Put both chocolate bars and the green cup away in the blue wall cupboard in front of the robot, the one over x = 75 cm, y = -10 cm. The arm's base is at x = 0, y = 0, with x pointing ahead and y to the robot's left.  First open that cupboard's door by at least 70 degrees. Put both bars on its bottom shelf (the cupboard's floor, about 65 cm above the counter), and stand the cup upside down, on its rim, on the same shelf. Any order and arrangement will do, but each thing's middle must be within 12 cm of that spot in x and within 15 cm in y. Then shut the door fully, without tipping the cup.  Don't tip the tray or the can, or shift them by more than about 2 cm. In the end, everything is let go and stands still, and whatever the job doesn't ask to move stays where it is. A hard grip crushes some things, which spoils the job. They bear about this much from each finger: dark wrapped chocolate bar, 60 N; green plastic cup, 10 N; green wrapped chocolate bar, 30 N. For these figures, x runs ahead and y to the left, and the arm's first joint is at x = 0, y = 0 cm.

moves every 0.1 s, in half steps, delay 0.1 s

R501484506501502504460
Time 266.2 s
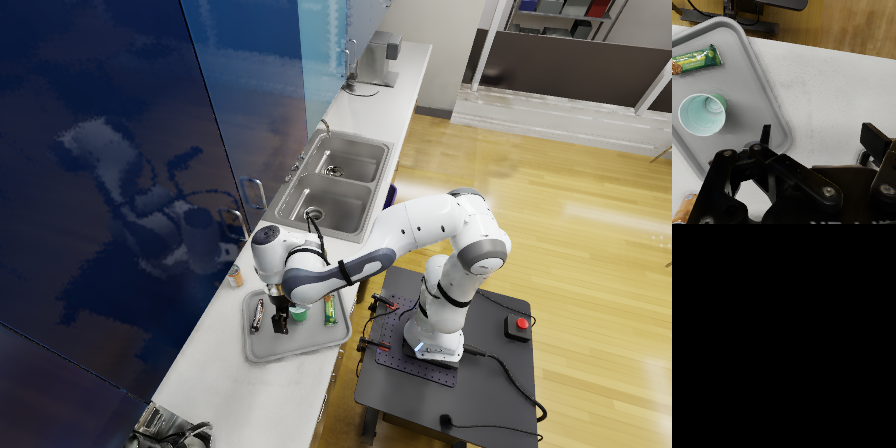C550 R465738357506598484484485402088e579651376

R502468511504504509460
R504430524508506518460
R507396537514510528470
R512362550520514538480
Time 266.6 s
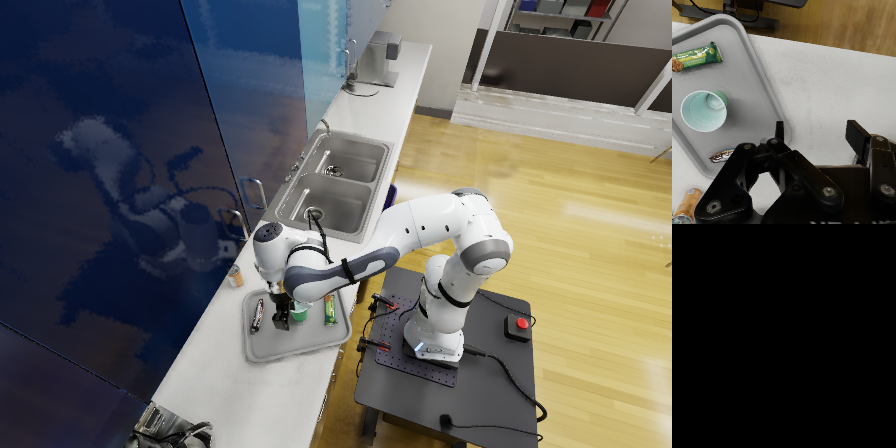C550 R464734357503599485484485402060e582651375

R519342558522518545489
R522334561522520546500
R524336563524520547500
R521340567524520547500
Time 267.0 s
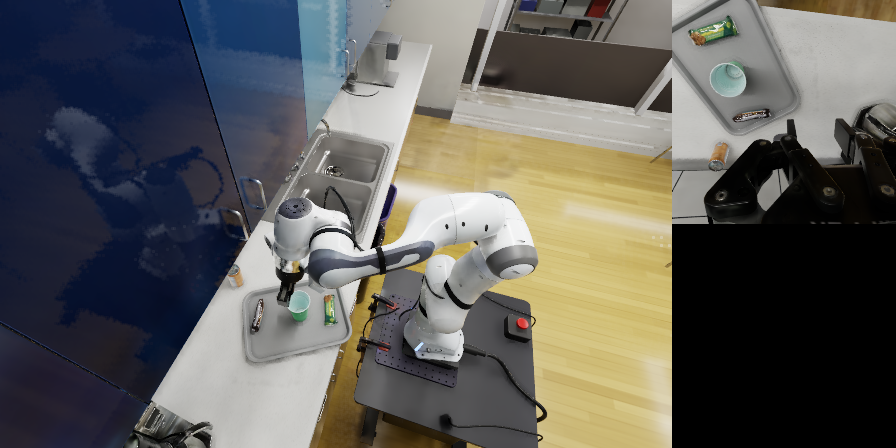C550 R465714363485599492481490402045e595652374

R514344569524520547500
R507346572522520546500
R501346572522520546500
R496344577522520546500
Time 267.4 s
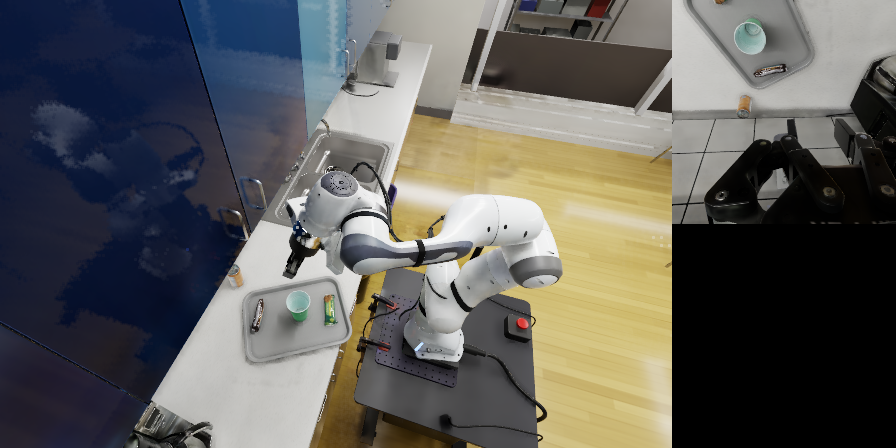C550 R468690372462592505475495403044e611656371

R491344580522520546500
R486344583522520546500
R482344584522520546500
R481354580521520542500
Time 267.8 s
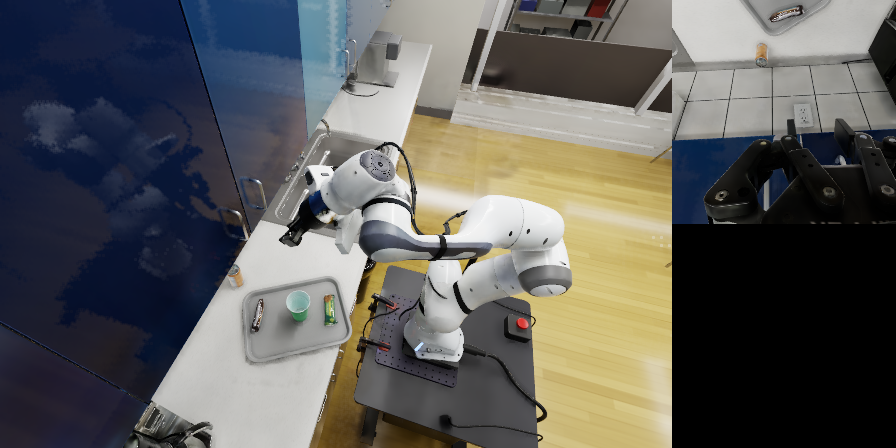C550 R467664385439577519467498405044e618659367

R481364576519518540500
R483392562515516530500
R486414548512512526500
R490446533506510516500
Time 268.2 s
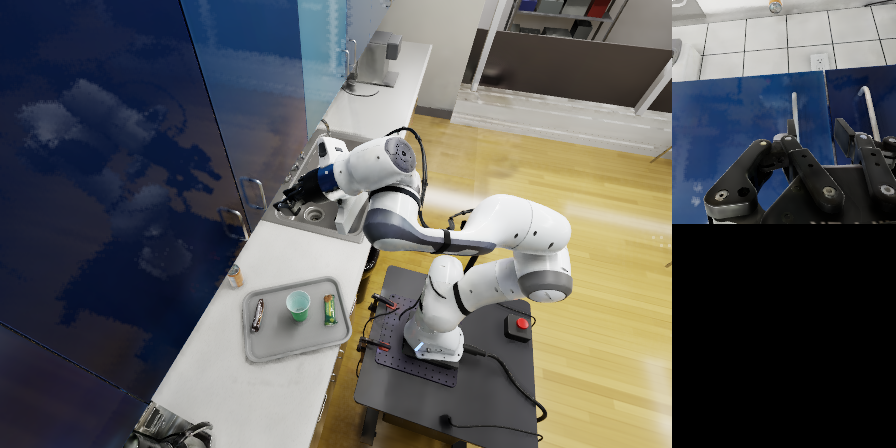C550 R465645394428562530461499408044e618660364

R493466521504506509500
R495480513503506505500
R493482511503504505500
R493484511503504503500
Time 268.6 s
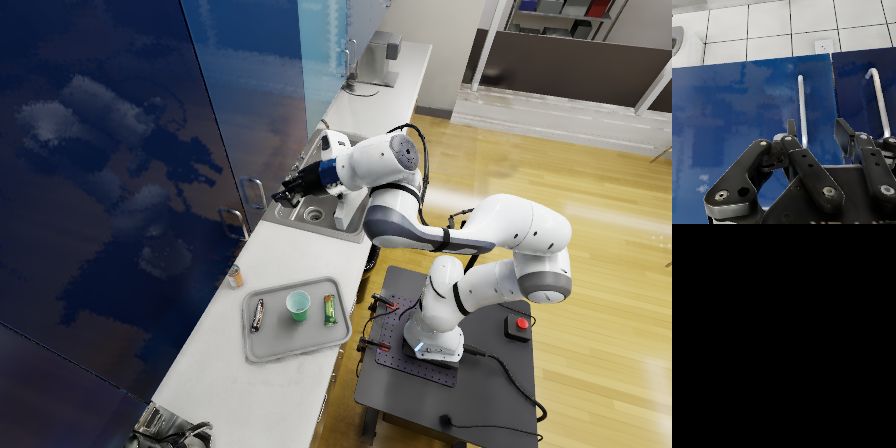C550 R465642396426559532460499408044e618660363

R494486509503504503500
R494488509
R495492505
R495496503
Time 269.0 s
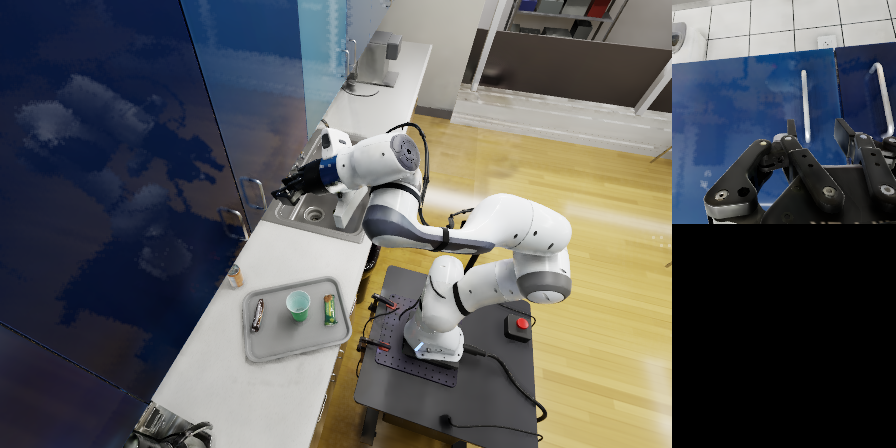C550 R464640397426558534458500409044e618660363

R496498499
hold
hold
hold
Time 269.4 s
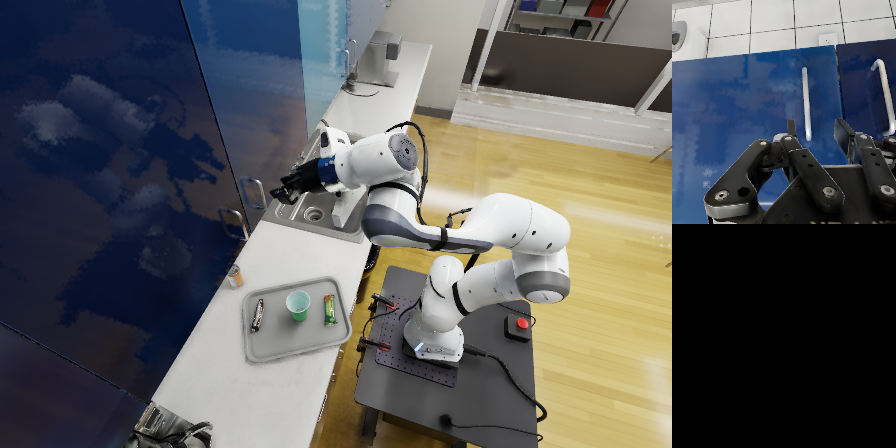C550 R464640398426557534458500409044e617660363

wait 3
R488514505
R477526511
R456546520
R442564525
R442566525
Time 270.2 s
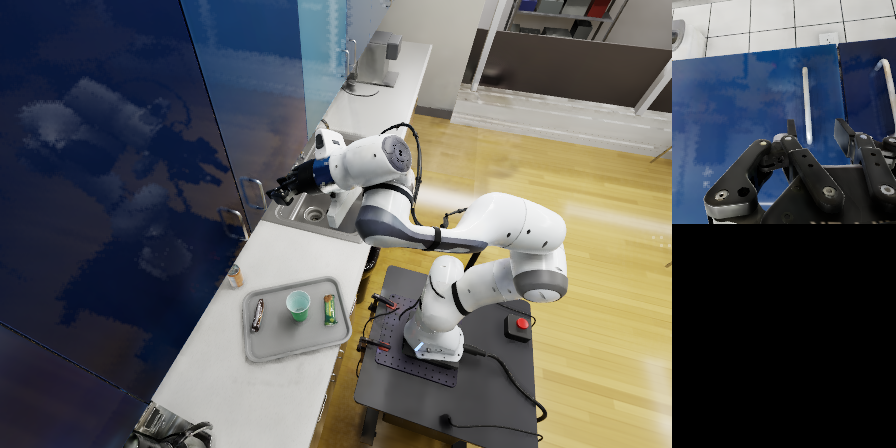C550 R460642399426557534458500409044e615659363

R449558523
R461544517
R470532513
R484522506
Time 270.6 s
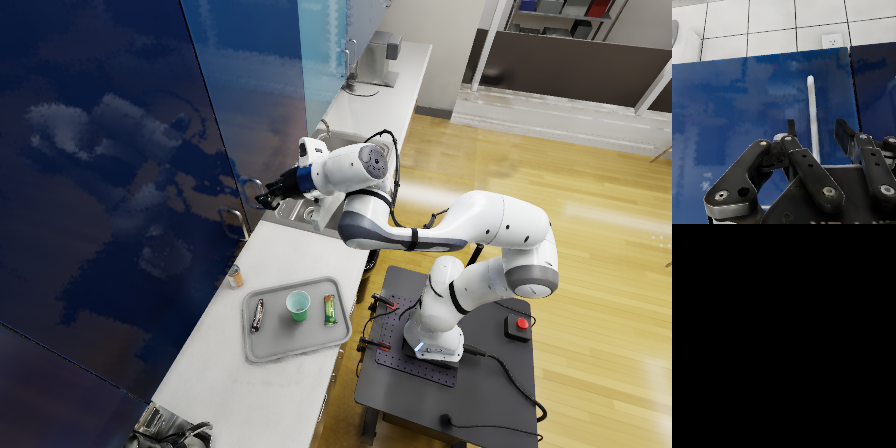C550 R452650403426558534458500409044e610656365

R493514502
R502510499500500502460
R505508497500500502460
R505508497500500502460
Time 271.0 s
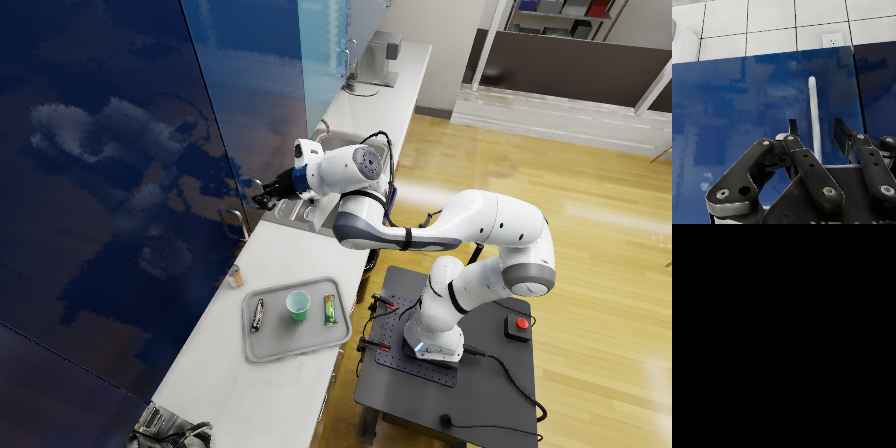C550 R450651404426558534458500409036e608656365

R507508498500500500470
R507508498500500500480
R507506498500500500490
R505506497500500500492
